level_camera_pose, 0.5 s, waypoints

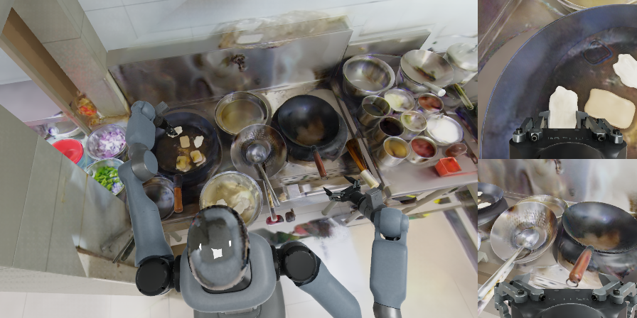R 374 1035 436, -35 58 74, 89 -4 46, 103. L -379 1192 808, 22 94 27, 61 9 -79, 39. Camera 1329, -2 88 47, 100 2 0
R594759359465558574589496546103 L405798452522594527561509421039

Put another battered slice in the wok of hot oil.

L406800452522593528561509421057
